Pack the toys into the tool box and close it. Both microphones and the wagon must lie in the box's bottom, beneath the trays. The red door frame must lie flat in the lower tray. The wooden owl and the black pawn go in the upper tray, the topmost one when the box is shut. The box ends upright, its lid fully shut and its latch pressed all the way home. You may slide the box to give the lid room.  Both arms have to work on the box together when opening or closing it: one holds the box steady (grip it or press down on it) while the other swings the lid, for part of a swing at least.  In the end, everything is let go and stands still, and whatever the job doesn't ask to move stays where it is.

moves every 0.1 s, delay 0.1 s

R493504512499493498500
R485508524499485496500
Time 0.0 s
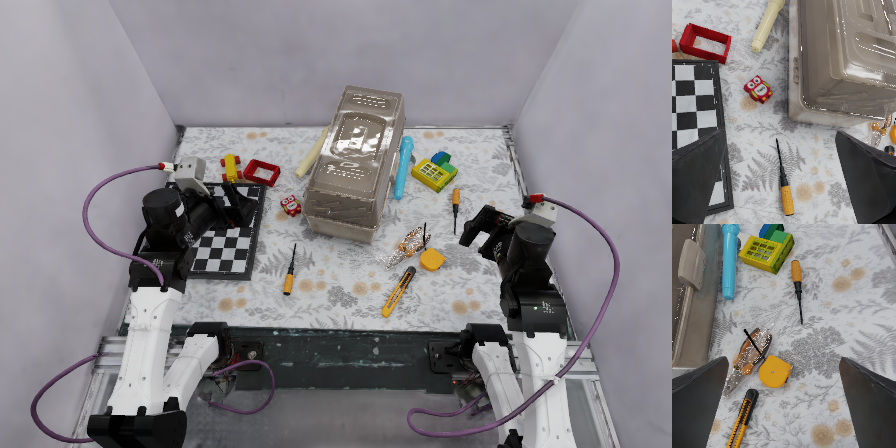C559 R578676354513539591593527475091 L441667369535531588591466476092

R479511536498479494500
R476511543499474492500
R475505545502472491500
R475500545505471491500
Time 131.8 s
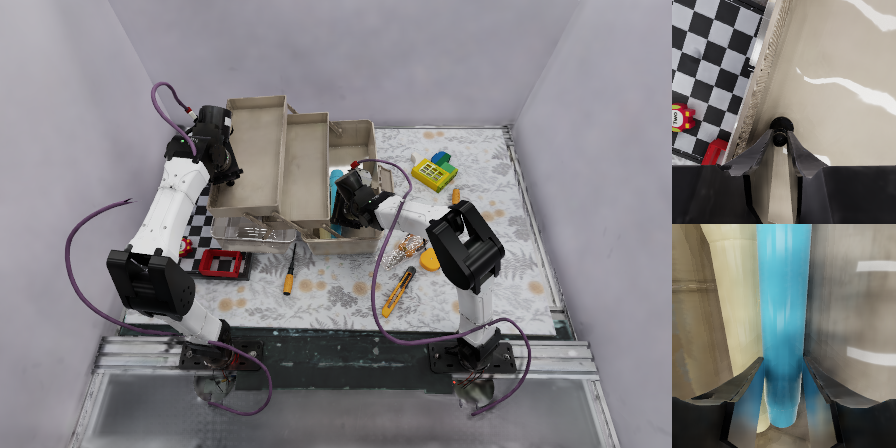C559 R494727392466577554591541499031 L427680396479578559594499535012

R494501497500498505490 L498506496
R495501497500498504490 L498505495
R496501497 L498505495
R497500498 L498505495
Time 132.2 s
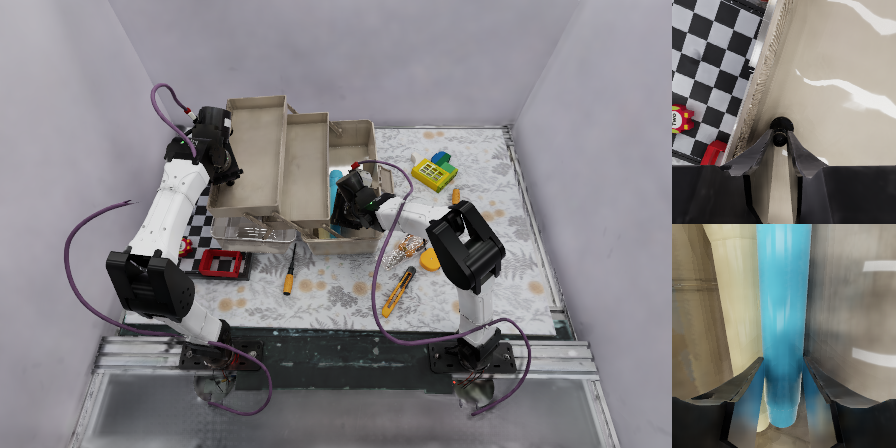C559 R493727392463575554590544500031 L427680396479577560594498535012

L498505496
L498506496497500501490
L498505496497500501490
L498505496497500501490
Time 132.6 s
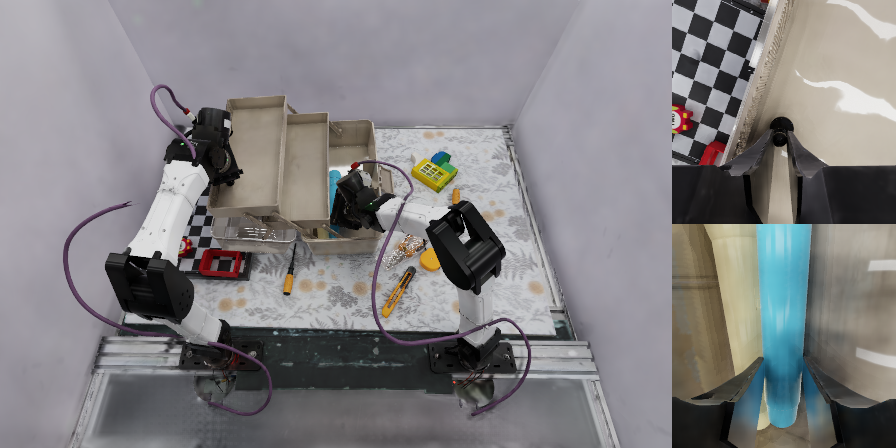C559 R493727392462575554589545501031 L427680396479577560593497536012

L499505496497500501490
L499505496497500501490
L499505496497500501490
L499505496497500501490
L499504497
R500500499500500499514 L499504498
R500500499500500499511 L499504498
R500500499500500499511 L499504498
L499504498
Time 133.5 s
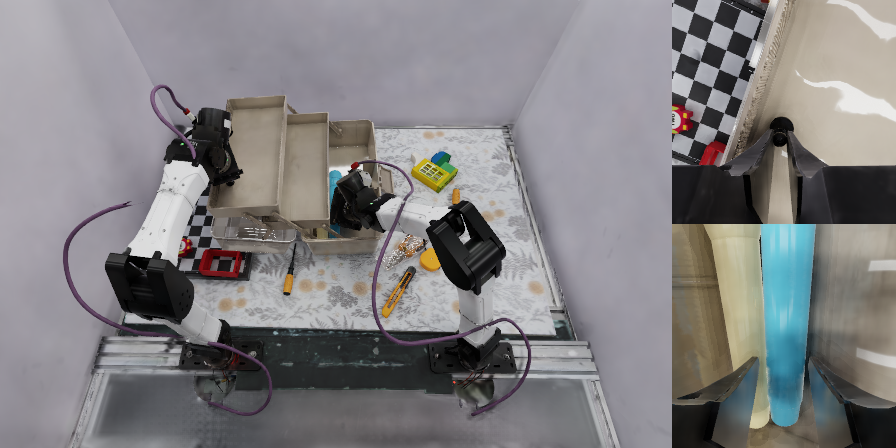C559 R493726392462575554589545501042 L427680396479577560593497536012

R501503499 L499504498
R501504499 L499504498
R501503499 L499504498
R501503499 L499504498
R507493500 L499504498498500501520
R513483500 L499504498498500501520
R519470500 L499503498498501501518
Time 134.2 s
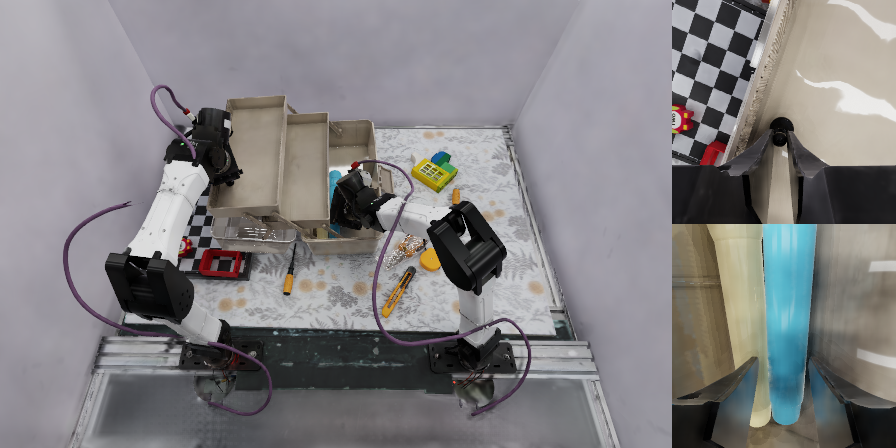C559 R493726391462575554589545501042 L426683394477580556593501536029

R523459501 L502494506503501499500
R522462502 L502492508504501499500
R523457502 L502480508504501499500
R525454500498497499500 L502469508504501499500
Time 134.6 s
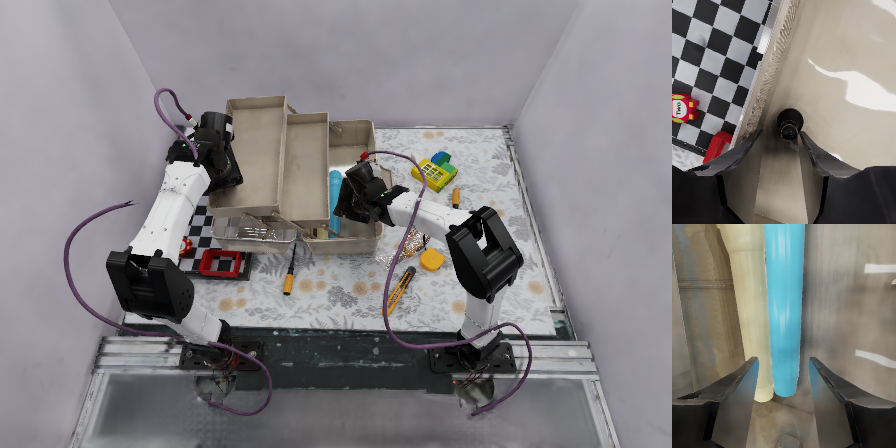C559 R499714392463574557589545499042 L426684393477580555593502537031

R529449501498497498500 L502450508505501499500
R531444503499497498500 L503433509507501498500
R527456514500497494500 L493435506509501498505
R523472523500497490500 L484448501507502499505
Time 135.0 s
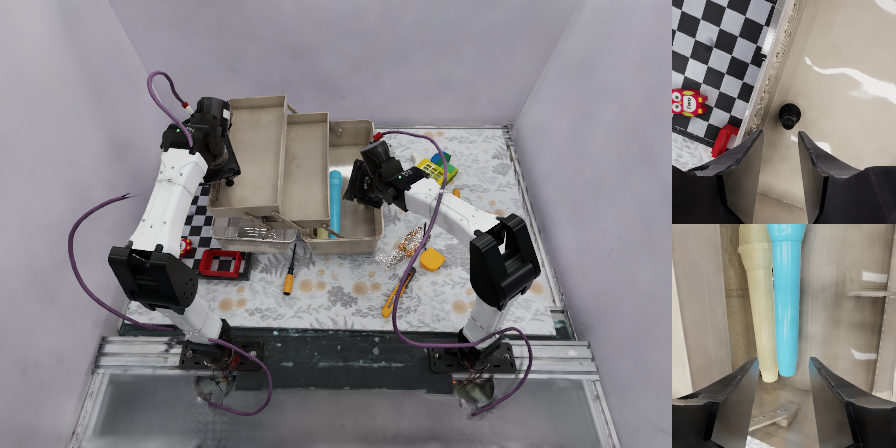C559 R507696395464572559589545499042 L426671395477580555593501537032

R519487529500497487500 L477466496504502499500
R518505535499498484508 L471479497504504499509
R520517538498499482508 L469485500507506498509
R522518543500500481506 L466490501508507498506
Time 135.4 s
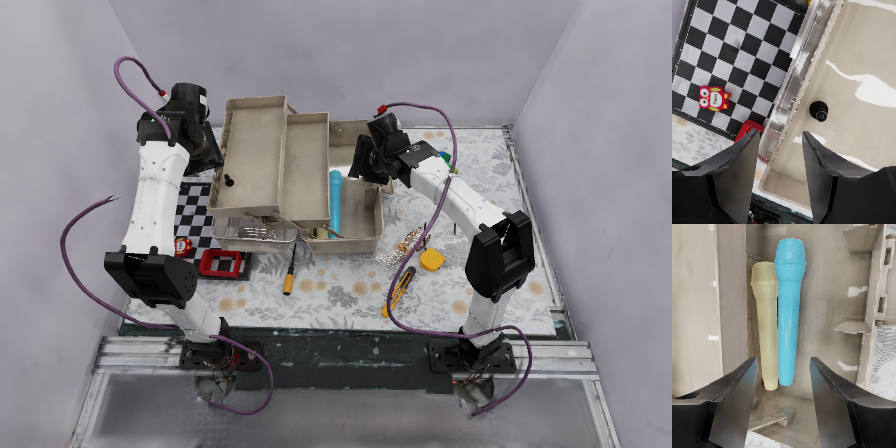C559 R509689405468572561592538502049 L415668391474583550592505539044

R520515535500500485500 L476488503510508498500
R521513536501501485505 L481486506514509498508
R521514537502501485505 L483488507516509499508
R521514545503501483500 L479494505515509499506
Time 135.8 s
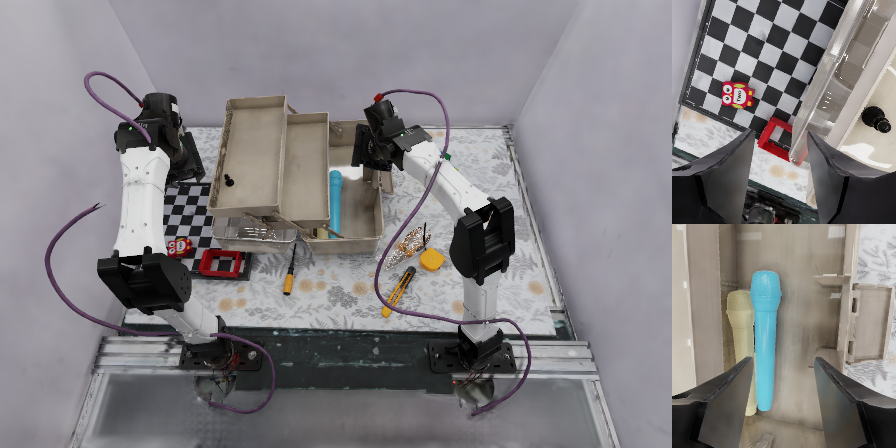C559 R513690416477574564596528503054 L405674386477586546593505537051

R519517537502501485500 L481489509516507499500
R521519538501501484500 L484492511517508500509
R522518538501501484500 L488497511517509500509
R522516546503502484500 L487504507516509501506
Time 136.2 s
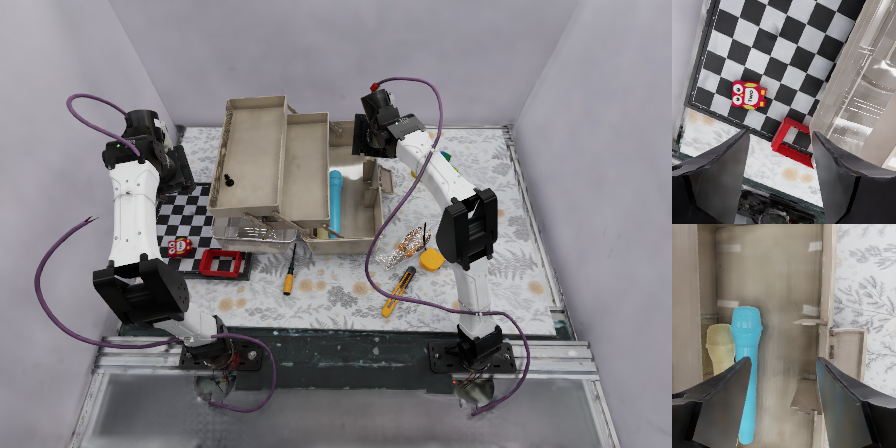C559 R516692429485572567598517503054 L398681382479586546593504536060

R522517537502502485500 L488496511517507501500
R522524525499502486506 L489497512518507502508
R520527517498501488506 L489500512518508502508
R517527517498501489500 L487508508517508503506
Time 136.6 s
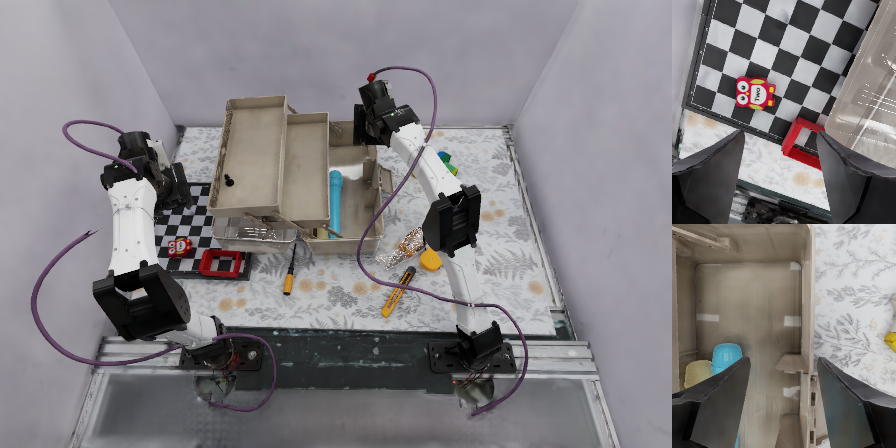C559 R519694438493571570600508502060 L394691377481587546594503534067

R515523515499501491500 L489499512517507503500
R513524512499501493500 L489499515518507504509
R513526506498501495500 L488501515518508504509
R511527505498501496500 L486507511517508503506
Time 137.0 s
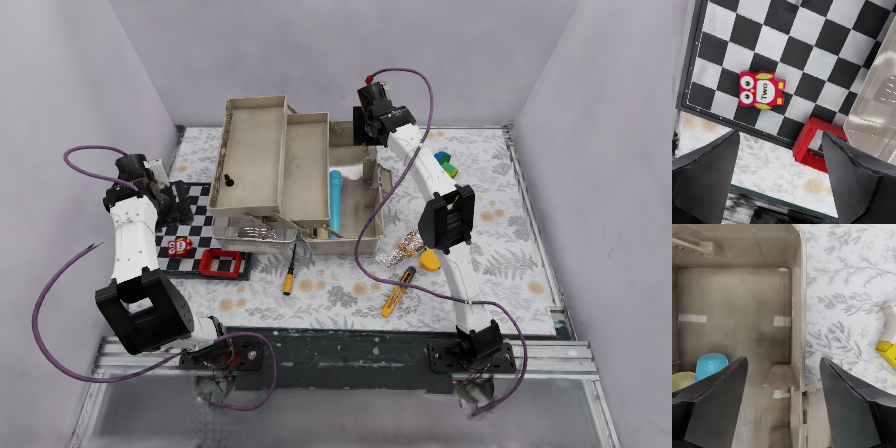C559 R520699441496572570600504502060 L391701373482587547595502532076

R510521505499501497500 L487501513517507503500
R508508508503501498500 L488496517517507504508
R507502509504500499500 L490492520518507505508
R508502508504500499500 L490491519517507505506
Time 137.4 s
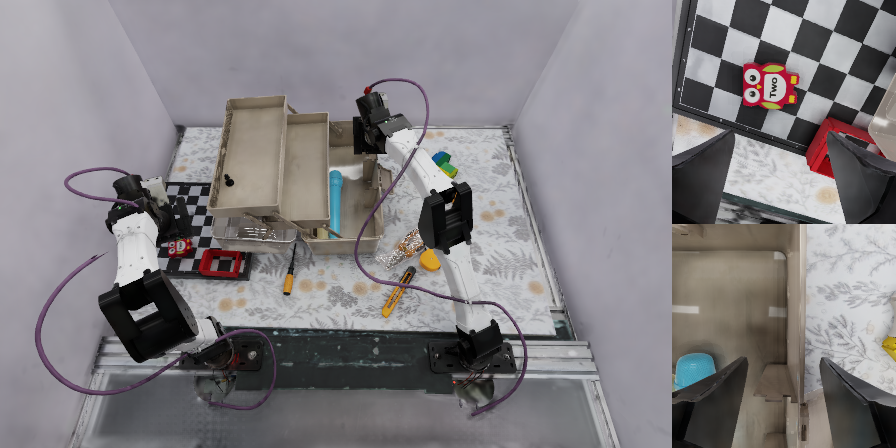C559 R520708440498574567600502502060 L388710368484587547595501531083

R508497507504500499500 L489490519517506505500
R508493507504501500500 L490487520516506505500
R508490507505501500500 L491484521516506505500
R508490507504501500500 L492482522516506505500
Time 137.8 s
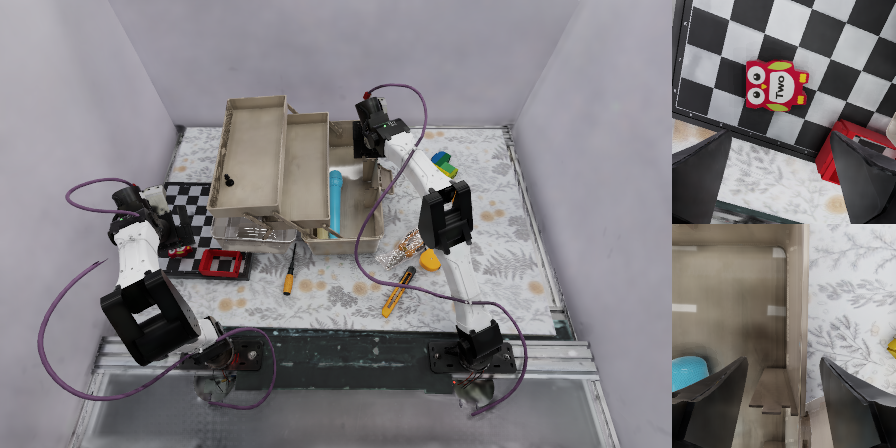C559 R520711440498574567600501502060 L387714366485586548596500529084

R508491506504501499500 L492482522515506505500
R508492506504501499500 L492483521515505504500
R508493506504501499500 L492484520515505504500
R509493506503501499500 L492482521515505504500
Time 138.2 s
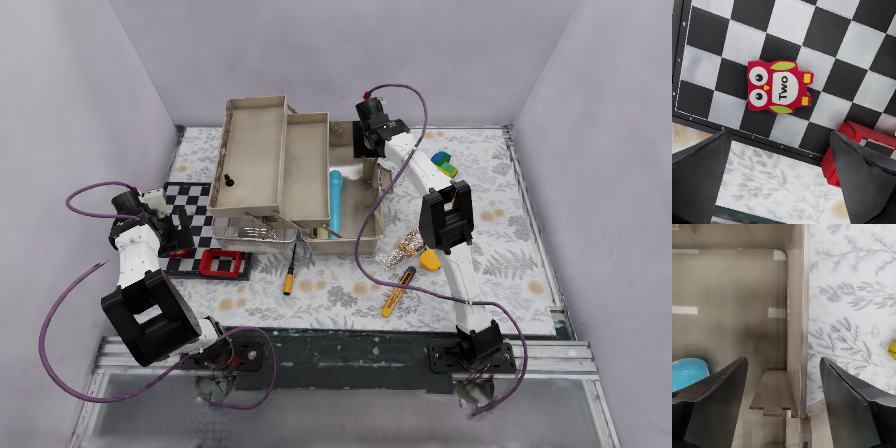C559 R520711441498574567600502502060 L386716366485586549596500528084

R508491506503501499500 L493480522514505504500
R508490506503501499500 L494476524514505505500
R508490506503501499500 L494476524514504504500
R508490506503501499500 L494476523514504504500
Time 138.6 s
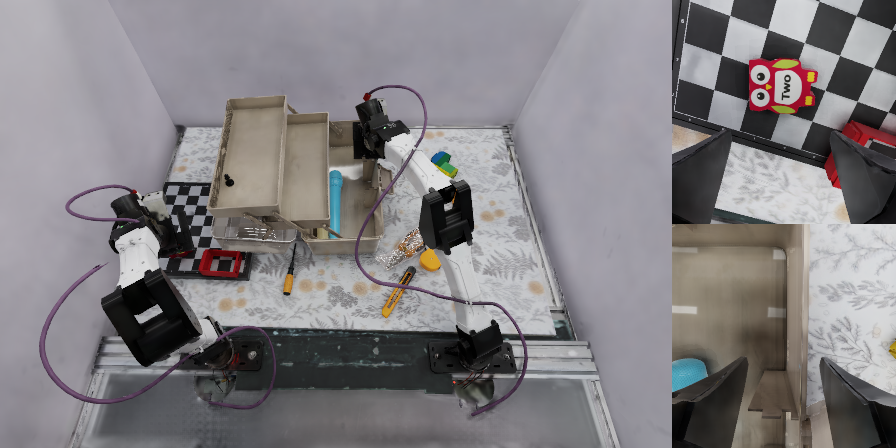C559 R521711441498574567600501502060 L386717365486586549596500528084

R507490505503501499500 L494476523514504504500
R506490505503500500500 L494477522513504504500
R502490504 L494481518511502504500
R500492502 L495486513507501503500
